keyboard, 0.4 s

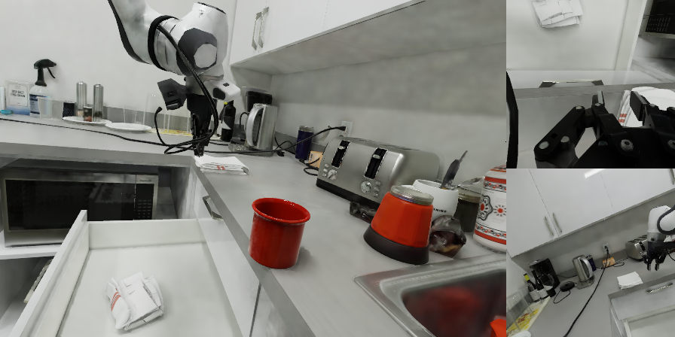R -137 129 701, -6 94 34, -45 -33 83, 40. Camera 222, 4 23 97, 99 -16 0

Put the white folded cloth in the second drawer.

> d55 f7 w38 i7 e5 j7
